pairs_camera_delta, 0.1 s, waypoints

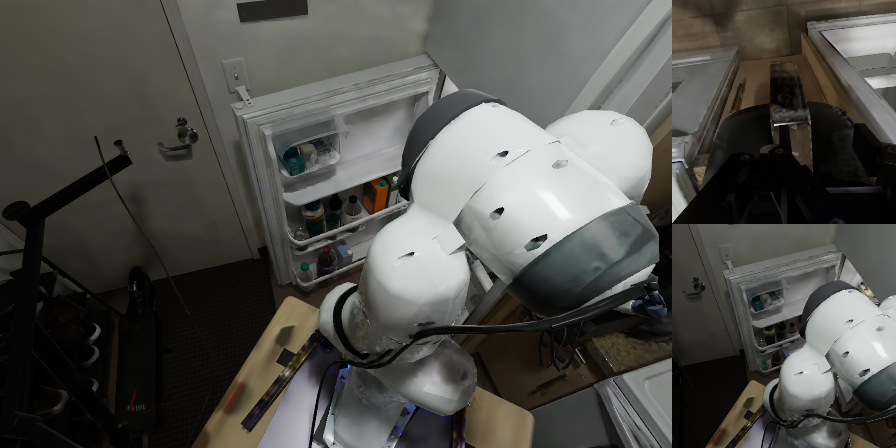R 498 146 839, 14 55 82, -15 -81 57, 50. Camera 950, 0 -60 -80

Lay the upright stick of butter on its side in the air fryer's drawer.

position x=-78 y=-47 z=+25 rotation rx=+6.4 ry=-3.1 rz=+13.0 grip=+1
